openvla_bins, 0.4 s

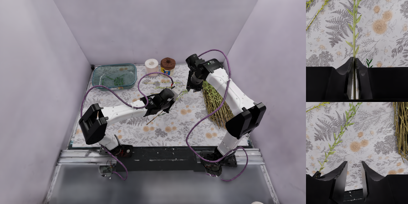R 227 -75 784, 10 10 99, 97 20 -12, 25. L 99 18 824, 52 -16 84, 71 62 -33, 5. Camera 850, -3 -51 -86

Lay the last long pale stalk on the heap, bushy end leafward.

93 134 139 125 130 131 72 150 159 111 134 107 81 0
